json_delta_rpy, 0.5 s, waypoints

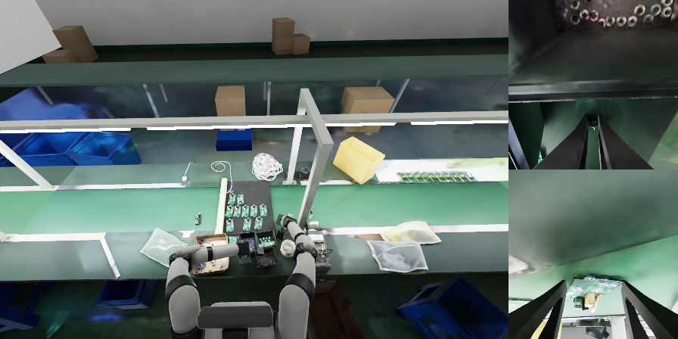R 602 -250 9, 45 -20 -87, 42 91 1, 55. L 359 16 12, -1 -1 -100, -99 -12 1, 10. Camera -87 -50 1213, 70 0 -71, -1 -100 -1

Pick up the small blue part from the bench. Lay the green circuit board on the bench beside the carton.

{"right": {"position": {"x": -7.0, "y": -9.3, "z": -1.0}, "rotation": {"roll": 0.0, "pitch": 0.7, "yaw": -3.6}, "grip": 0.56}, "left": {"position": {"x": 2.4, "y": 1.3, "z": 0.0}, "rotation": {"roll": -0.1, "pitch": -0.3, "yaw": 0.4}, "grip": 0.02}}
